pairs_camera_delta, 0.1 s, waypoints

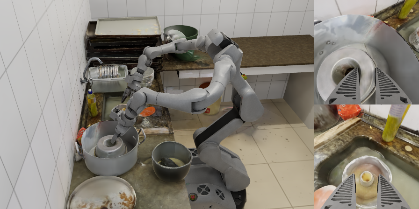R -224 -11 2141, -42 90 13, -69 -41 60, 65. L -242 200 1718, -40 60 69, 48 -51 72, 45. Camera 1254, 0 -83 -56

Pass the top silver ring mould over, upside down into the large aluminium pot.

R: position x=-2 y=-2 z=-2 rotation rx=-0.5 ry=+0.1 rz=+0.1 grip=+1 | L: position x=-1 y=+26 z=+17 rotation rx=+0.0 ry=-0.3 rz=+0.3 grip=-25
